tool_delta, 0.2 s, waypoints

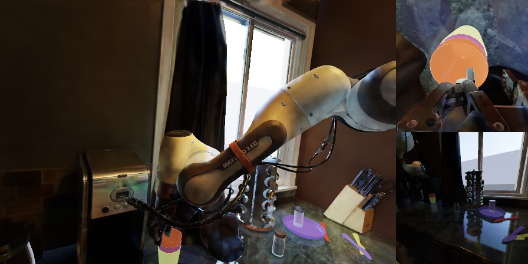R -80 388 568, -10 98 20, -50 12 -86, 40. Camera 523, 1 9 100, 100 -8 0

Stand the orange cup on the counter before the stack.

R504500508500500500501
